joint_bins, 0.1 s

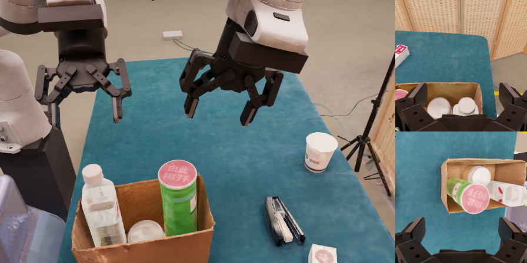R joints -4 11 20 -101 -1 93 53, 512 -111 322, -30 -4 -95, -94 -13 31, 85. L joints -36 -29 -5 -158 -86 145 65, 305 -106 316, 11 -81 -57, -99 -13 0, 85. Camera 466 -561 660, 2 77 -63, 100 -4 -1

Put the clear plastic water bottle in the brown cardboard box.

128 128 128 128 128 128 128 255 128 128 128 128 128 128 128 255
